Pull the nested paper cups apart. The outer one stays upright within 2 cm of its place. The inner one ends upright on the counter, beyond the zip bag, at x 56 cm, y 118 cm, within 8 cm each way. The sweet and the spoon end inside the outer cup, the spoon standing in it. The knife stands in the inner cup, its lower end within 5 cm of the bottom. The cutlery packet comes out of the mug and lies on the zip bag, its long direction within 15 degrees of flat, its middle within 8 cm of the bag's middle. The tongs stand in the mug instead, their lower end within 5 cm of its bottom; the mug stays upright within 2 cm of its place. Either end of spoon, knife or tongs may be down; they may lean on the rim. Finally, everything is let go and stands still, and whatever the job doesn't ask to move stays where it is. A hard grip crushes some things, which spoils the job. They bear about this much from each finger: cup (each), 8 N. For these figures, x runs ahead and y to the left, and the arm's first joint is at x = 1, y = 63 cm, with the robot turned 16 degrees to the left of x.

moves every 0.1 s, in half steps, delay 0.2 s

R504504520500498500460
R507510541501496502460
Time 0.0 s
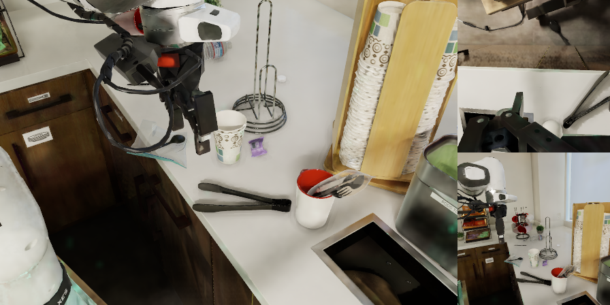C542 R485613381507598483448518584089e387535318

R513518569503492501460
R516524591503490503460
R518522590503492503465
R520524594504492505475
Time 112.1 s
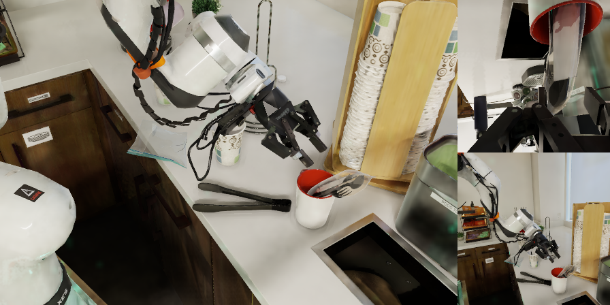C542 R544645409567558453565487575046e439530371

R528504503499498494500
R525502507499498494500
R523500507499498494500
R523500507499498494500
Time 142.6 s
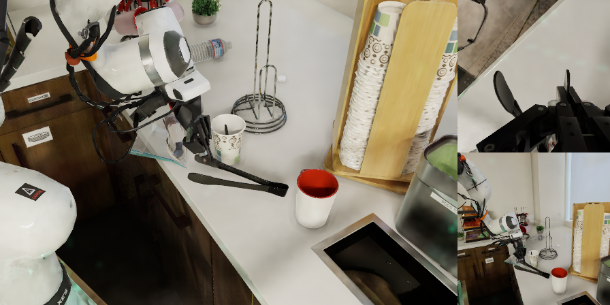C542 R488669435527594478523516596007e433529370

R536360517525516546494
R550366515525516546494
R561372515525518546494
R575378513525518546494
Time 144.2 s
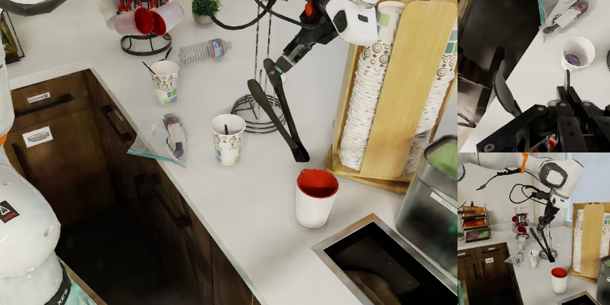C542 R521609429450584522544503590007e449531364

R565514509503506512494
R559516509503506512494
R555518511502504510494
R547518512501504508494
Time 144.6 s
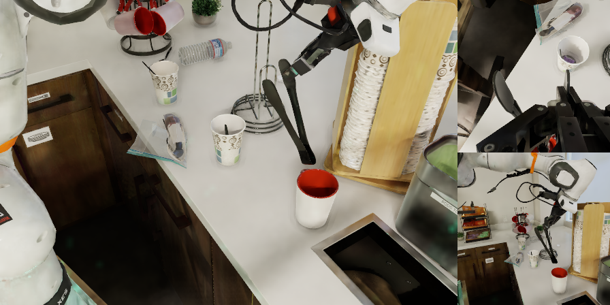C542 R528609428445580525546503589007e456536367

R542520512501504506494
R541520513501504506494
R540520511501504506494
R535518511
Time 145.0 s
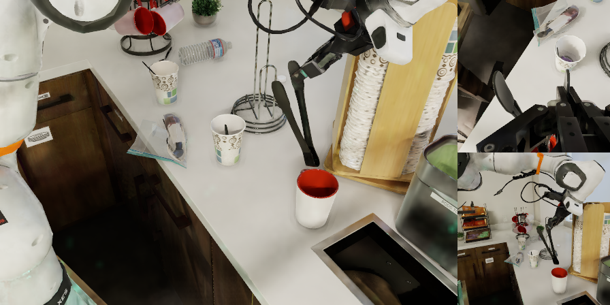C542 R531609427442577527547504588007e461539369

R533520512
R530524513
R526522515
R524520514
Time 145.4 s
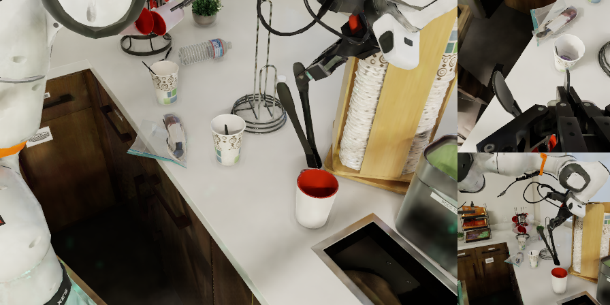C542 R534610426441576528547504588006e463541370

R522518515
R521516513
R521516513
R518514512
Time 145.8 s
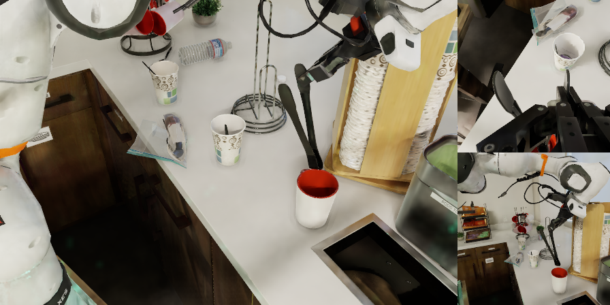C542 R534610427441576528547504588006e464542370

R514512507
R509506505
hold
R500496500
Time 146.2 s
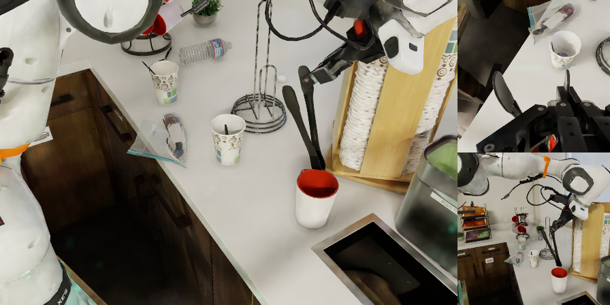C542 R537613428441575528548504588006e466544372

R497494499
R495494498
R495496498
R494498501
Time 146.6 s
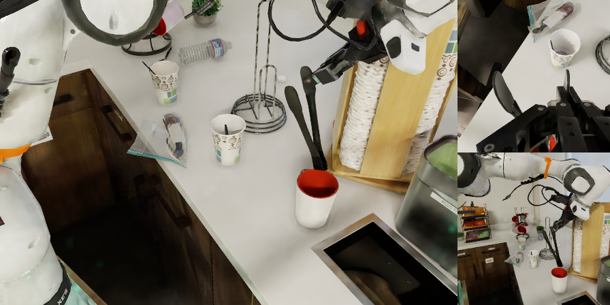C542 R537613428441576528547504588006e467545372

R494498501
R494498501
R494498501
R494498501
R494498501
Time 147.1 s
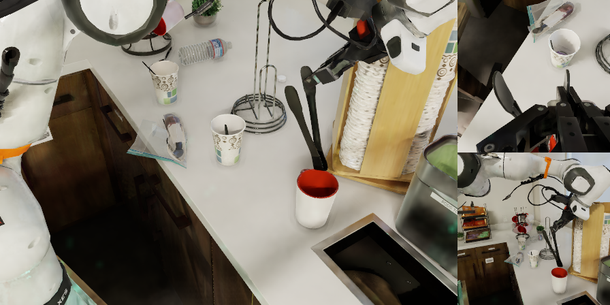C542 R537613428441576528548505588006e467545372

R494500501
R496500500
R496502500
hold
hold
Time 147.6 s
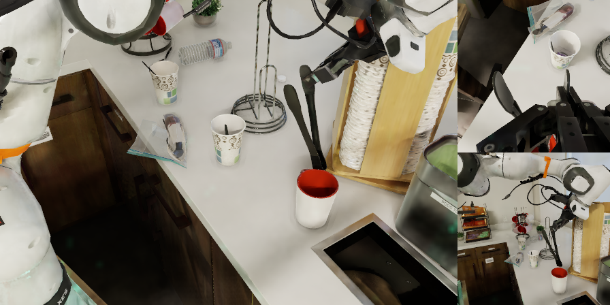C542 R537612428441575528548505588006e467544372

hold
R504502500
R504502500
R504502500
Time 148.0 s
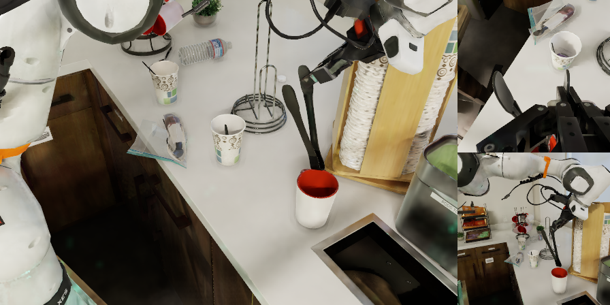C542 R536612428440575528548505588006e467544372

R506516499
R508532499
R508552499498502501494
R509566496498502501494
R511576495496502502494
R514582496496502500494
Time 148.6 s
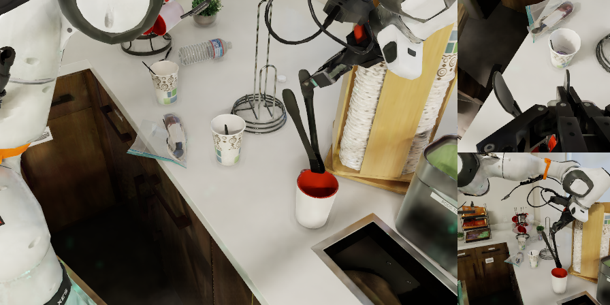C542 R537615428441575529549505587006e467544372

R515584495
R515582495
R513562494
R513556494
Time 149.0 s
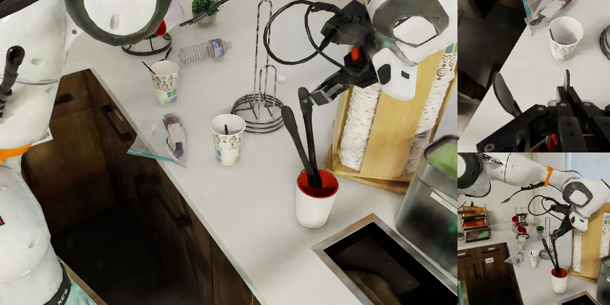C542 R537626428441575529552508585006e468545373

R514550496
R512540497
R512540497
R513538499
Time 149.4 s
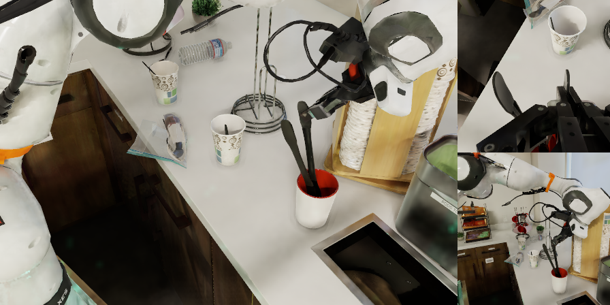C542 R538633427441576529552508585006e469547374

R513536499
R513530499
R513528499
R513528499
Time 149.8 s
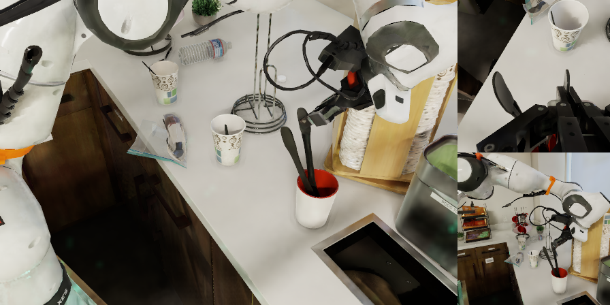C542 R538637427441576528552508585006e470548375

R513526499
R513526499
R513526499
R513522499
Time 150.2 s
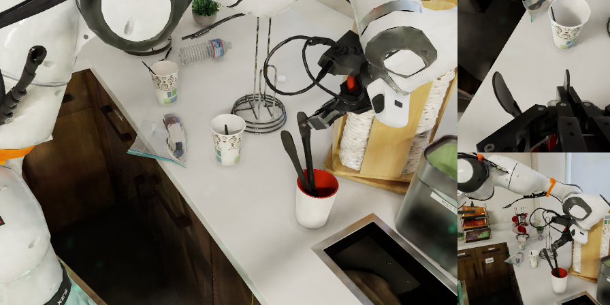C542 R538639427441576528552509585006e470548375

R513518499
R513514499
R513512499
R511510500
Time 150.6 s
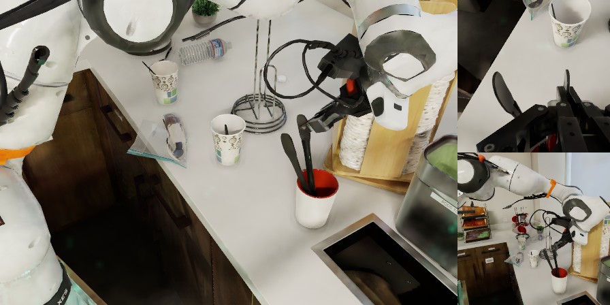C542 R538640427441576528552509585006e470549376

R509508500
R508502503
R506500504
R503496503
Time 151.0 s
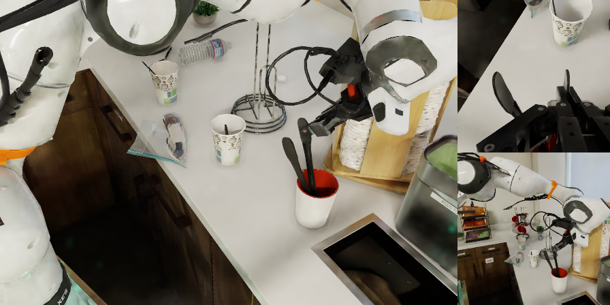C542 R539642426441576528551507586006e471550376

R501496502
hold
hold
R497498497
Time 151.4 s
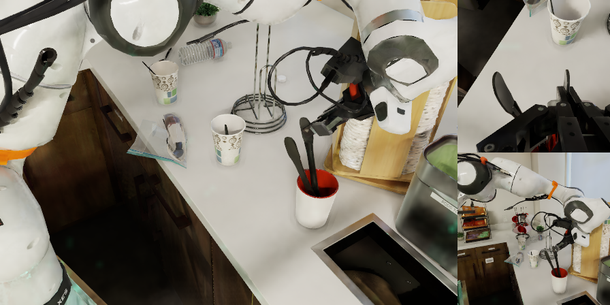C542 R540642427442576529551506586006e472550376

R497500497
R497500497
R497498497
R497498497
R497498497
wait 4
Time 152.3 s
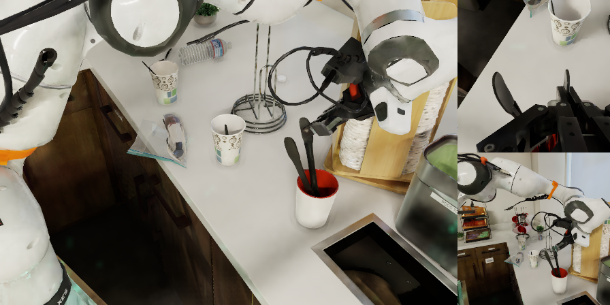C542 R540642427441576528550507586006e472550376

R500498500500500500534
R500498500500500500534
R500498500500500500533
R500498500500500500523
R504492498500500500513
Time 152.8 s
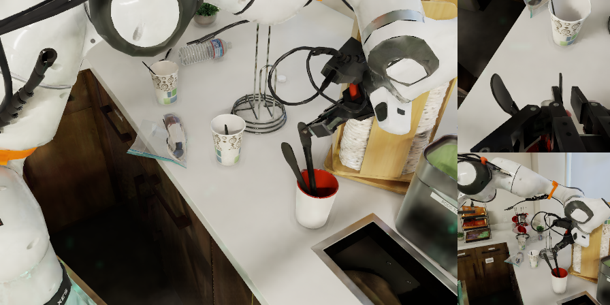C542 R539642427441576528550507586023e472550376

R507486497
R518468492
R527452486
R538426481
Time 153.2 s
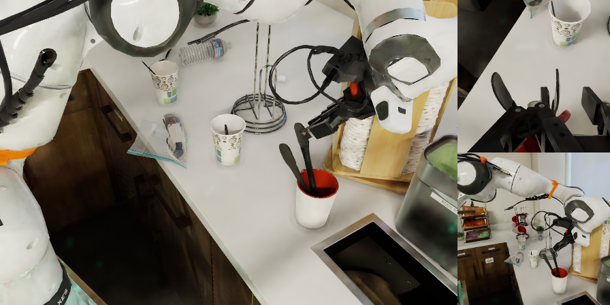C542 R540641426441575529550507586041e472550375

R547408477
R549396478
R548390481
R541402489
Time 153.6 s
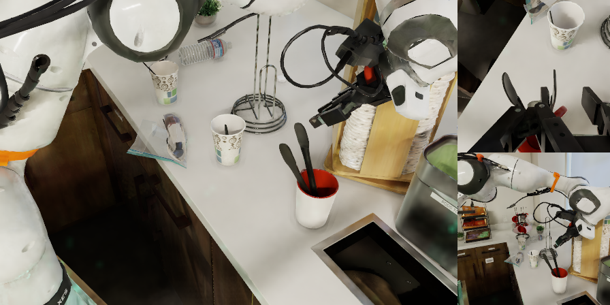C542 R544629424441575530551506586041e474551373

R533414496
R525438502
R520456506
R515480509
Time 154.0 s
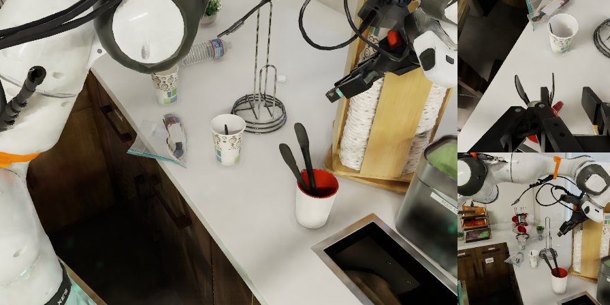C542 R548612420441576529551506586041e476552370

R512496512
R509506511
R507508512
R507506510
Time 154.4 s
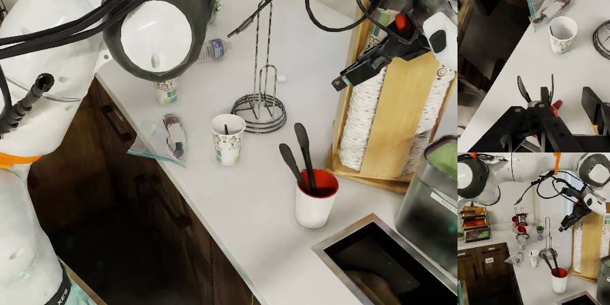C542 R550607420441576528550507586041e478554369

R505504511
R504504509
R502502505
hold
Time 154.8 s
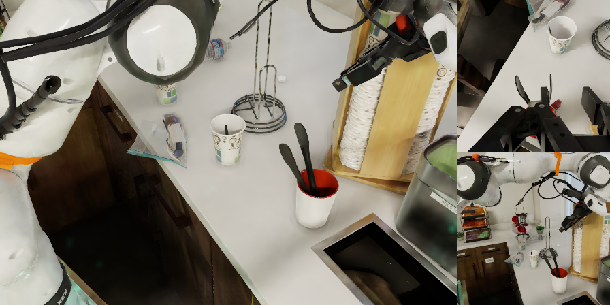C542 R550608421441576528550507586041e479555369

hold
hold
hold
hold
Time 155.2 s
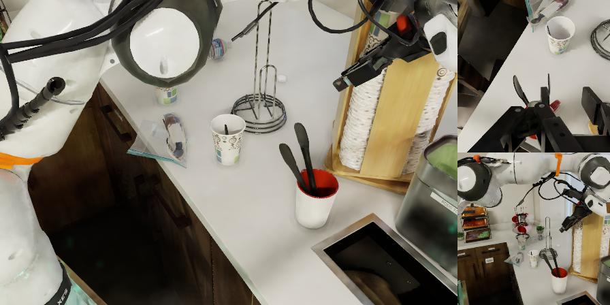C542 R551608421441576528550507586041e480556370

hold
hold
hold
hold
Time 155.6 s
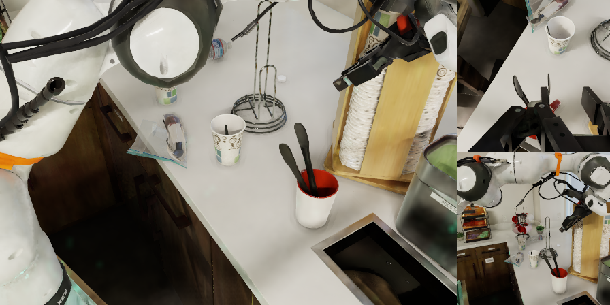C542 R551608421441576528550507586041e480556370

hold
hold
hold
hold
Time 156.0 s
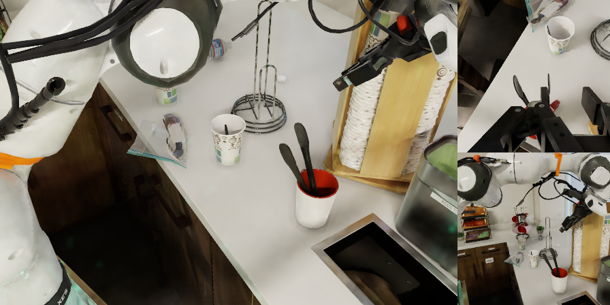C542 R551608421441576528550507586041e480556370

hold
hold
hold
hold
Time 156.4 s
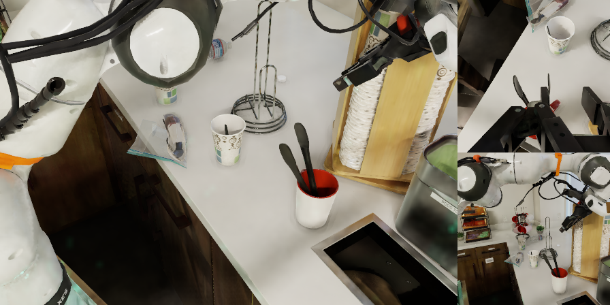C542 R551608421441576528550507586041e480556370

done
